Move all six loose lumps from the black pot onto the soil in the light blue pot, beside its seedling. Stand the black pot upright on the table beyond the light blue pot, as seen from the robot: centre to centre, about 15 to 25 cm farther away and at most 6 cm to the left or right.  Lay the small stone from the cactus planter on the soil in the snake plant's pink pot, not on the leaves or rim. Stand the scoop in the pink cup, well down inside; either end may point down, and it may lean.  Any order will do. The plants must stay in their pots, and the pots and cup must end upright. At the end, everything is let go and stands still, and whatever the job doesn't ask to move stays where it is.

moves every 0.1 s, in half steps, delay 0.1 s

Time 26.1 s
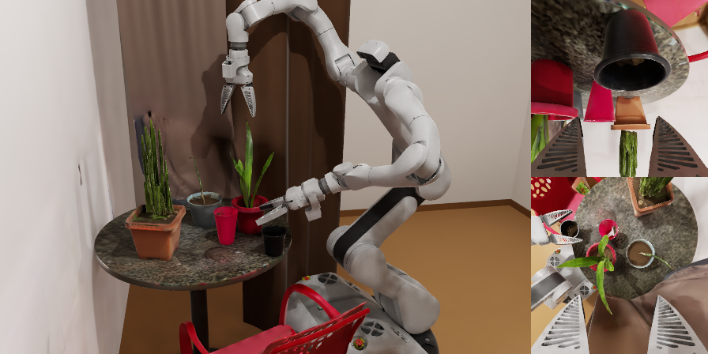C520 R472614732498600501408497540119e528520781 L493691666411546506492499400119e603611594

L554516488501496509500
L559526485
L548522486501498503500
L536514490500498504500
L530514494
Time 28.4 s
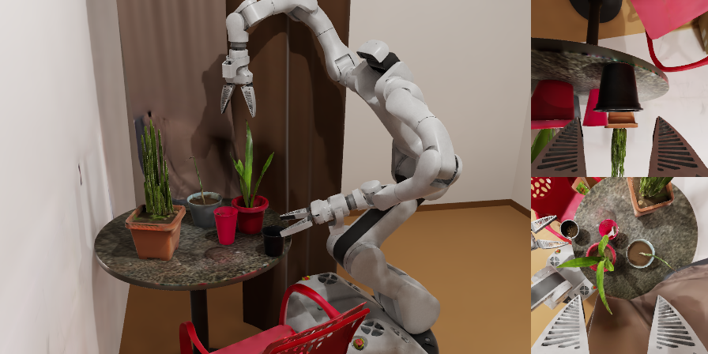C520 R472614732498600501408497540119e528520781 L511698660407536502498500400119e614617596

L479546505
L477546504
L484532503
L484524503
L485524501
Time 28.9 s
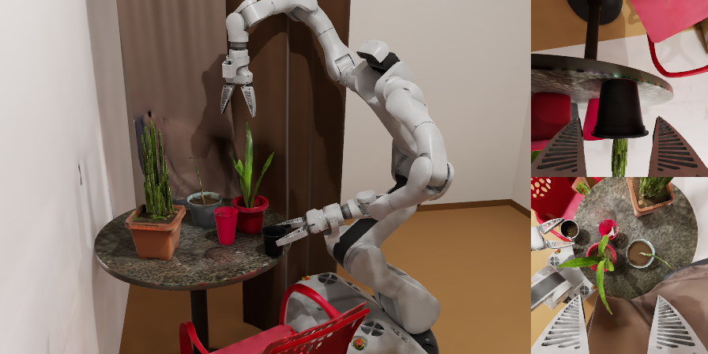C520 R472614732498600501408497540119e528520781 L507708661407536503497500400119e610623599

L485526501
L487522501
L491512501
L492508499
L490510498
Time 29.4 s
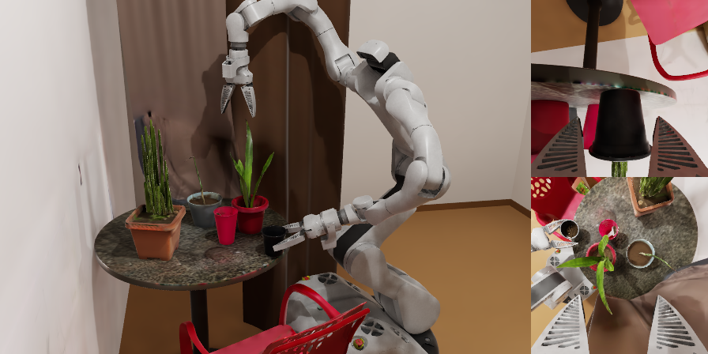C520 R472614732498600501408497540119e528520781 L505712661407536503497500400119e608627601

L490510498
L492510499
L492508499
L492508499
L494506500
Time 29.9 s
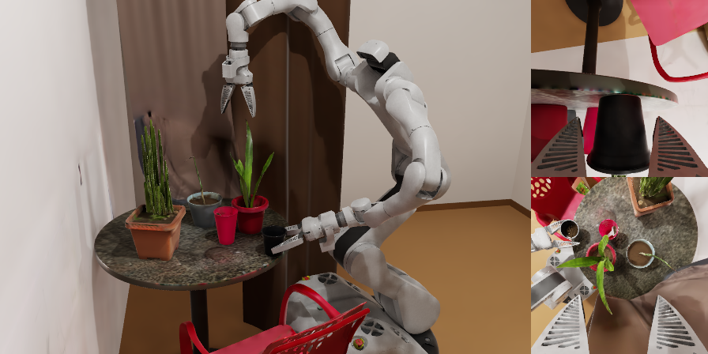C520 R472614732498600501408497540119e528520781 L504715661407536503497500400119e607628602

L496504499500500500494
L496500499500500500494
L496500499500498500488
L497500497500498500488
L497500497500498500488
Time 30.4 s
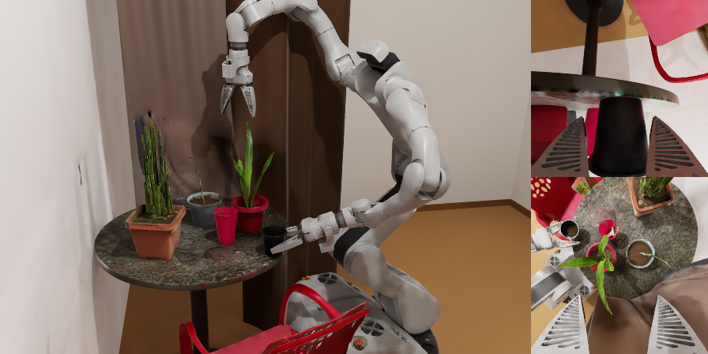C520 R472614732498600501408497540119e528520781 L503715662407536503497500400104e606629603

L497500497500500500488
L499500497500500500488
L498500499500500500488
L498500499500500500488
L498500499500500500494
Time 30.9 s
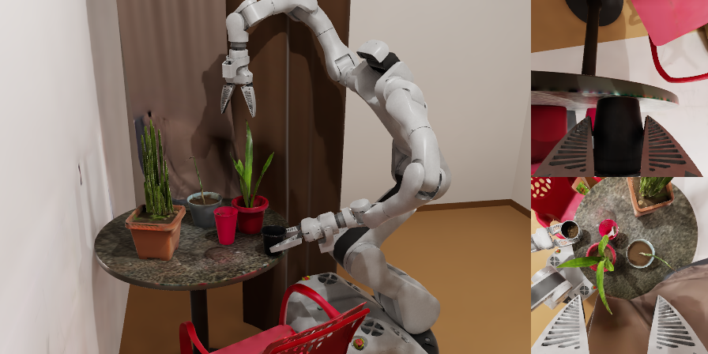C520 R472614732498600501408497540119e528520781 L503716661407536503497500400086e606629603

L498500499500500500494
L500500500500500500494
L500500500500500500504
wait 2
L500480500
L500460500
L496450500496502500500
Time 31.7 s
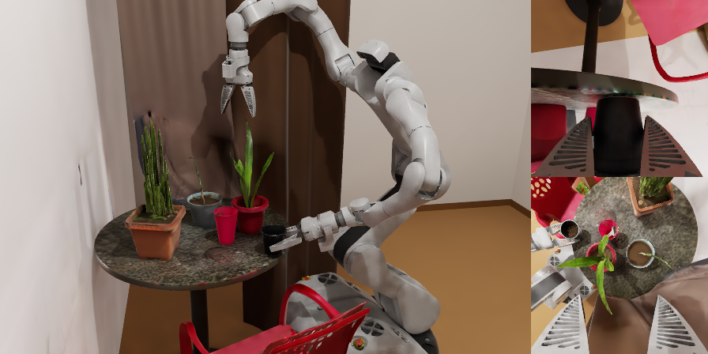C520 R472614732498600501408497540119e528520781 L503713661407536503497500400085e606627602

L494452498491504501500
L477438500482510504500
L460422500473514503500
L437414502469516503500
L422410503466516505500
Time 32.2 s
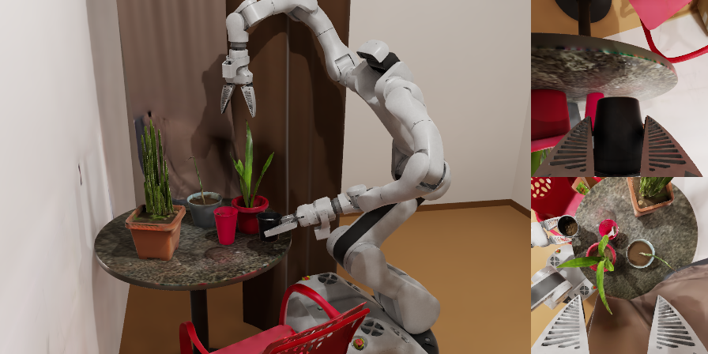C520 R472614732498600501408497540119e528520781 L497700662407536504490486402085e606618597

L413418511466518507500
L408426517466518507500e461476496
L414442524470516506500e458488504
L434460529475516504500
L442470525478514502500
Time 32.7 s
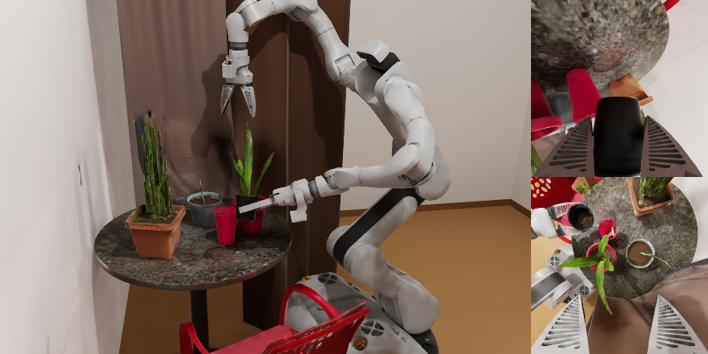C520 R472614732498600501408497540119e528520781 L477683665406534508478459412085e597611596

L434468523476514506500
L430470528476514506500
L435472527478514507500
L433474531478514507500
L433480533476514506500
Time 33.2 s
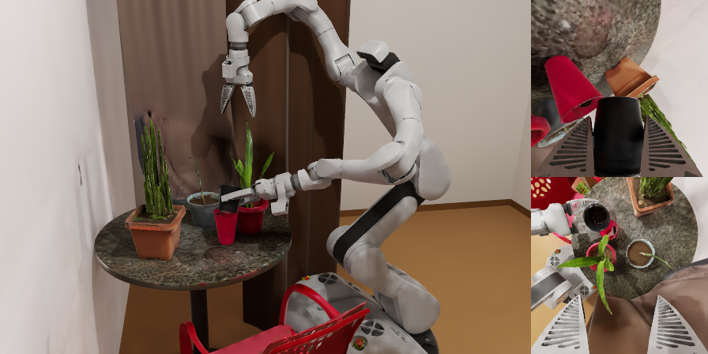C520 R472614732498600501408497540119e528520781 L462678670407533512469442425085e585609599

L438482535478514507500e455504524
L439488537478516507500e456504526
L439494539478516507500
L441496538480514508500
L441494540480514508500
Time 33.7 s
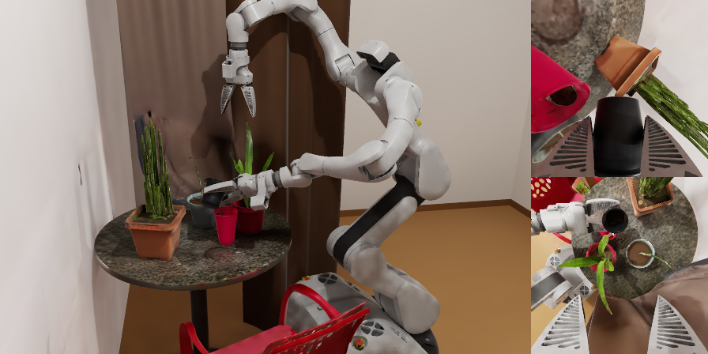C520 R472614732498600501408497540119e528520781 L447676679407532518464427441085e573609605

L439500544478516507500
L444498543480516508500
L444498548479516509500
L443502551479518509500
L450504550482516508500e443472549
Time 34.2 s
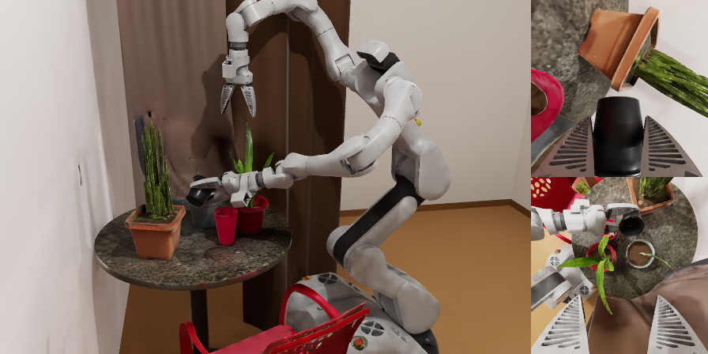C520 R472614732498600501408497540119e528520781 L433678688408531524462416461085e561607614

L456504545483516506500e447468551
L457492542484514509500
L463492537486512510500
L477506532490510505500e468478541
L484504526492510504500e469472538
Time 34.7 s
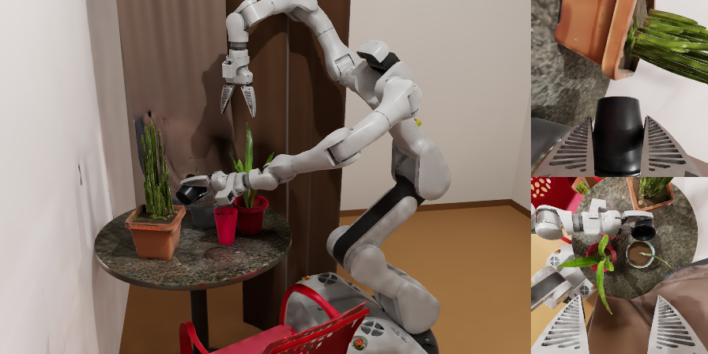C520 R472614732498600501408497540119e528520781 L423681697410530530462410477085e551603625

L481488523492508505500
L484488520493506506500
L492500516492506504500
L495504513493506502500e484480526
L495502513495506502500e481478527
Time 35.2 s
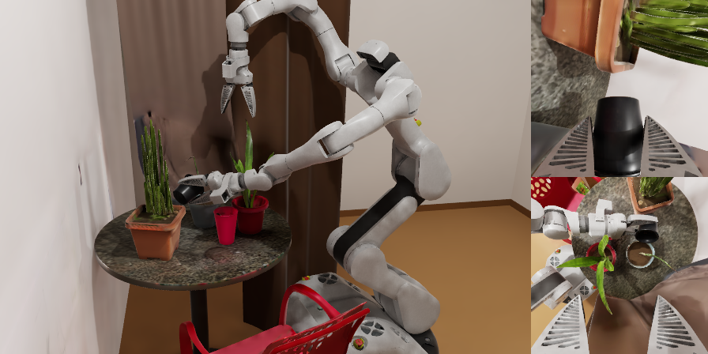C520 R472614732498600501408497540119e528520781 L420682700411531533463408485085e547599631

L488488515496506505500
L490490516496504505500
L496500511495504502500
L500500506
Le495490509
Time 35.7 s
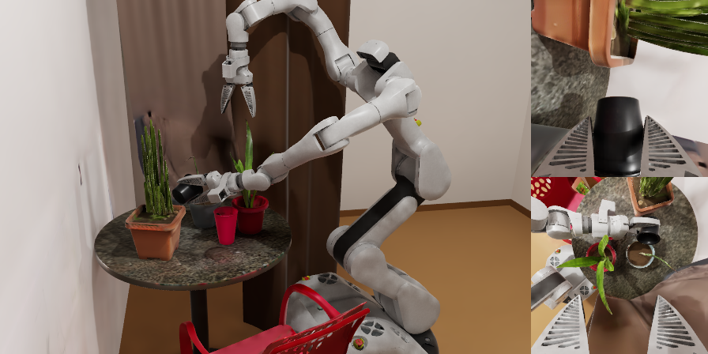C520 R472614732498600501408497540119e528520781 L419681703411530535464407489085e544597635

Le495492509
L498494506
L499496504
hold
hold
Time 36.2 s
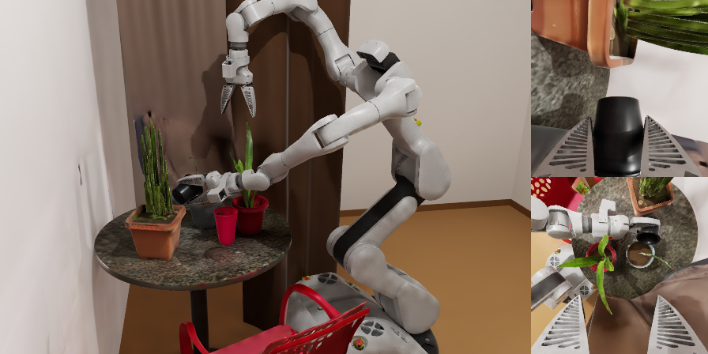C520 R472614732498600501408497540119e528520781 L419682703411530535464407490085e544596636

hold
hold
hold
hold
L499500502494504504500
L500500504488508510500
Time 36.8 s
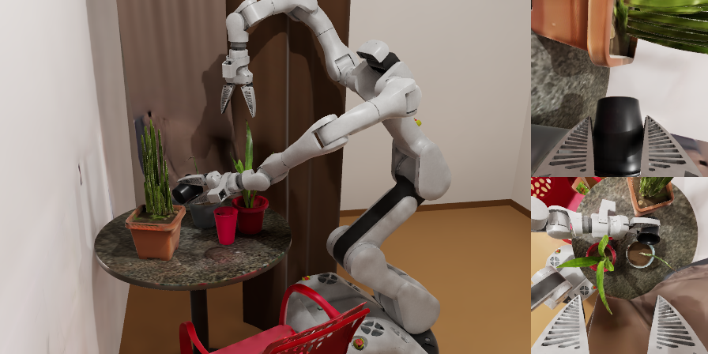C520 R472614732498600501408497540119e528520781 L419682703411530535465407491085e543596637

L499498508484510515500
L498498512483512517500e488492532
L500498513481512516500e485488539
L498486516480512518500
L498484516480512518500
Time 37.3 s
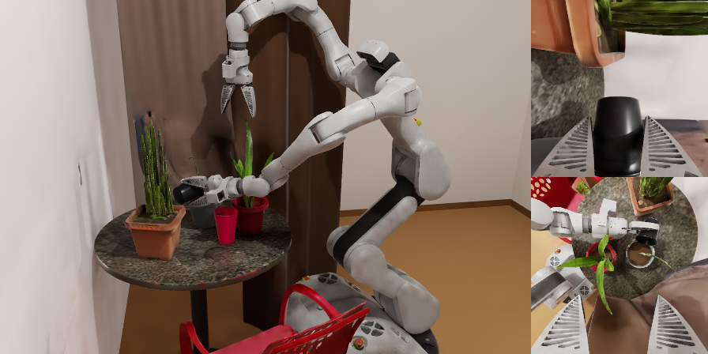C520 R472614732498600501408497540119e528520781 L419682705411524540477403507085e542596642

L501494509480512518500
L501494509480510518500e490496543
L503496510480510518500e490496550
L501482522480512520500
L502482518482510521500
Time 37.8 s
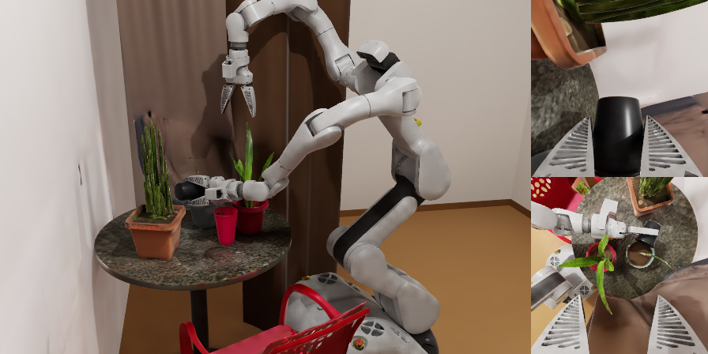C520 R472614732498600501408497540119e528520781 L420681707412518545493403525085e540596650

L507490511482508521500
L508494512480508520500e499508544
L510494512480510520500e498508551
L507480522481510523500
L506482517481508523500
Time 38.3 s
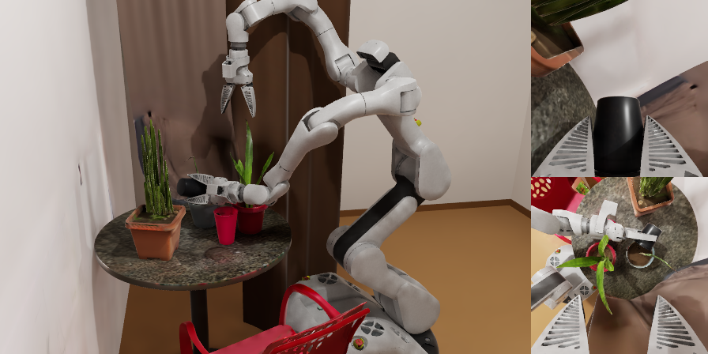C520 R472614732498600501408497540119e528520781 L422679710414510550513410541085e540598658

L510490512482508521500
L510492512482508519500
L511492510484506520500
L508496507491504514500
L505502504e501506513
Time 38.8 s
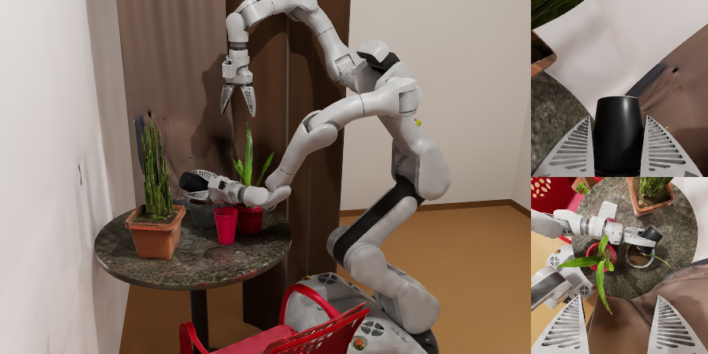C520 R472614732498600501408497540119e528520781 L424676713416503554530420551085e540601662

Le500498511
hold
hold
hold
hold
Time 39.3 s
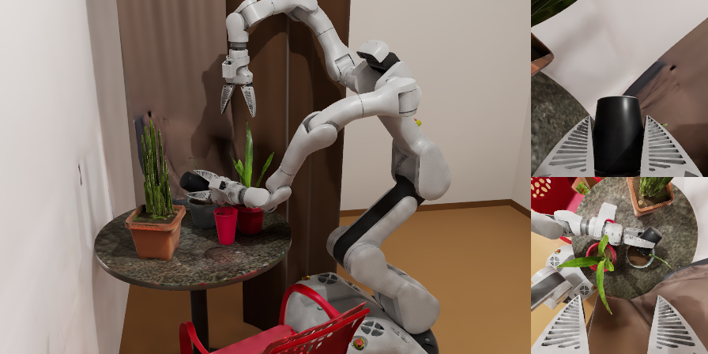C520 R472614732498600501408497540119e528520781 L425676713416502555532421552085e541602663

L497490490507496494500
L498482482515494488500
L499476461524490481500
L499474440527488478500
L499474427530486477500
L499478423529486479500
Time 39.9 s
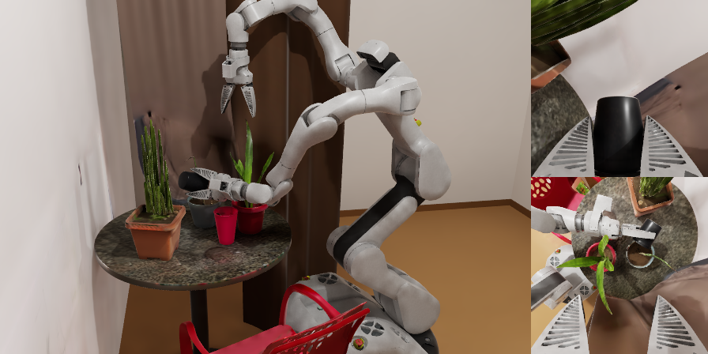C520 R472614732498600501408497540119e528520781 L425672705413505549517410539085e539593656

L499486451518490485500
L502490449518490485500
L505490440527488480500
L503494450518492485500
L503494452520492486500
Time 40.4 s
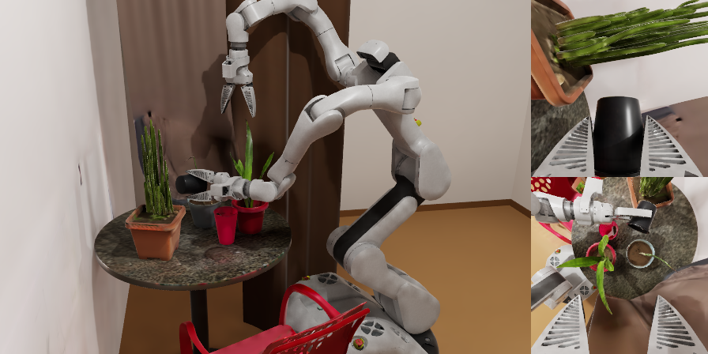C520 R472614732498600501408497540119e528520781 L425669690410510542499402522085e540585644

L506500443527490480500
L507500428532488478500
L509500429532488478500
L512506434532488476500
L512508438534488476500
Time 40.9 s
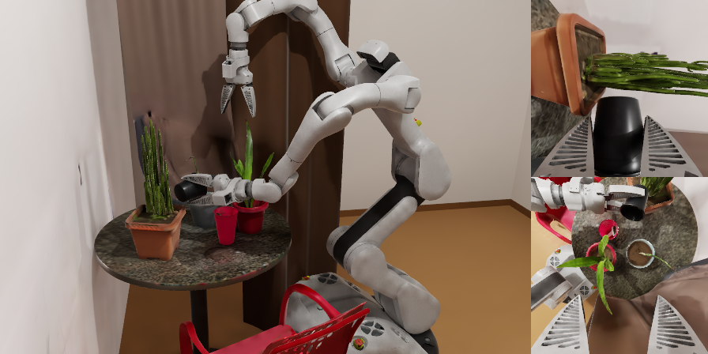C520 R472614732498600501408497540119e528520781 L426669675408517537481402498085e544580633

L514510444534488476500
L516514446534490476500
L515516452534492478500
L515520452534492478500
L520526458534492476500
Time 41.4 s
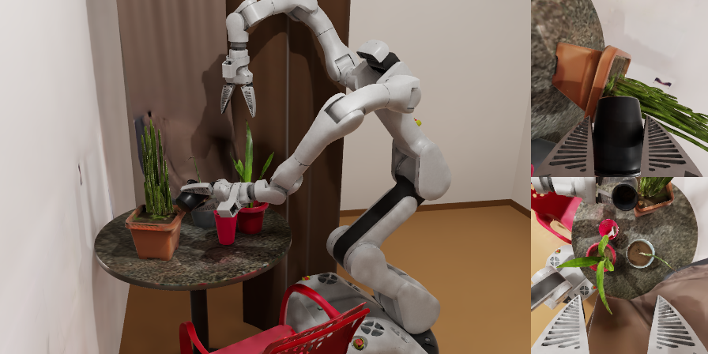C520 R472614732498600501408497540119e528520781 L430673662410525535463413468085e550580622

L521528461534492478500
L521532467534492478500
L521538472536492477500
L524540477535494479500
L527546480535494479500
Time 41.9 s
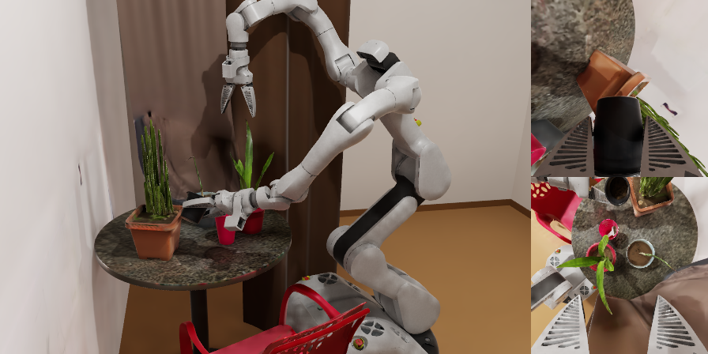C520 R472614732498600501408497540119e528520781 L434681654413532538451435442085e555585615

L528550487535494479500
L529552491535494479500
L529558496534496478500
L530562500534496478500
L530566505535496479500e519566501
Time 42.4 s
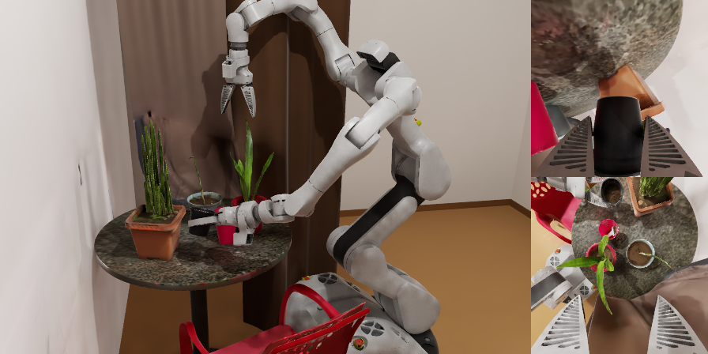C520 R472614732498600501408497540119e528520781 L440692651417535544445465424085e559596612

L529570509535496479500e519570507
L525556503520496486500
L521554506516498487500
L511542510519498488500
L513546511517498487500
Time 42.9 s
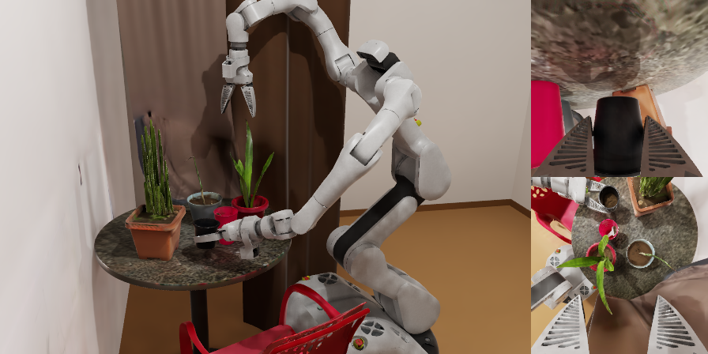C520 R472614732498600501408497540119e528520781 L444704652421535550444491417085e561608614

L513544511510498491500
L506532507506498496500
L504524506
L502516507503500497500
L501510509
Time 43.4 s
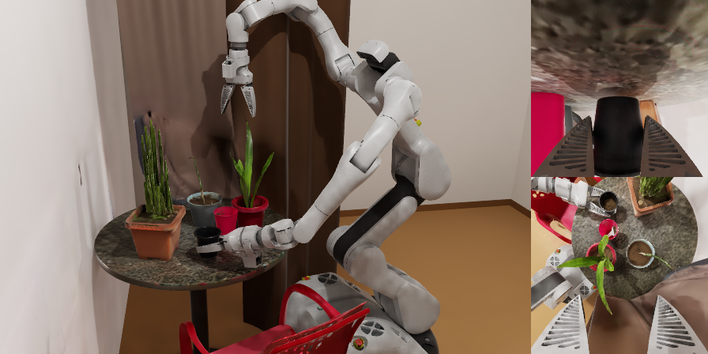C520 R472614732498600501408497540119e528520781 L446712652422536550446499416085e561615618

L500510506
L500512504
L500512504
L500510504
L502508507
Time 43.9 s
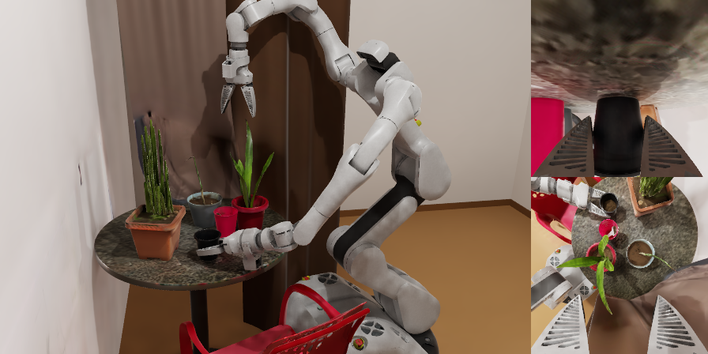C520 R472614732498600501408497540119e528520781 L446715652422537551446500416085e561617620

L500504506
L500502506
L502500505
L502500505
L502500505
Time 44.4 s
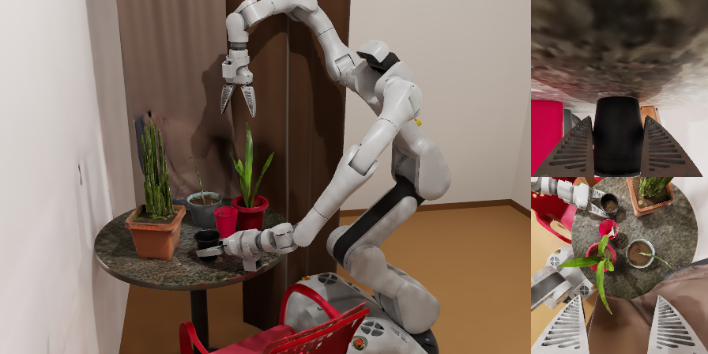C520 R472614732498600501408497540119e528520781 L446715652422536551446500416085e561619621

hold
hold
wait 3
L500500500500500500528
L500500500500500500528
L500500500500500500518
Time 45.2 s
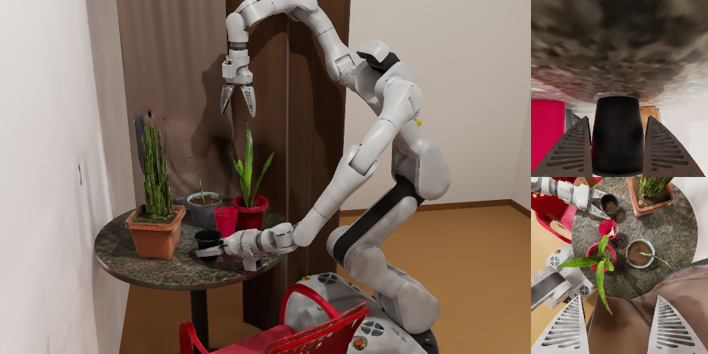C520 R472614732498600501408497540119e528520781 L446715653422536551445500416102e561619621

hold
hold
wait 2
L517494489
L534486478
L547476464
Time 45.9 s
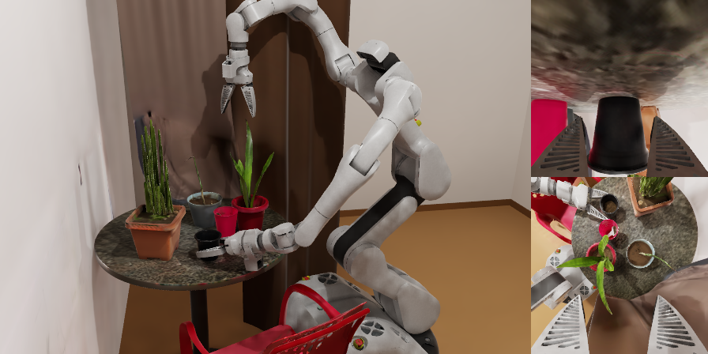C520 R472614732498600501408497540119e528520781 L448715652422536551445501416111e562617619

L554468458
L538476467
L534472466
L544470463
L539450440
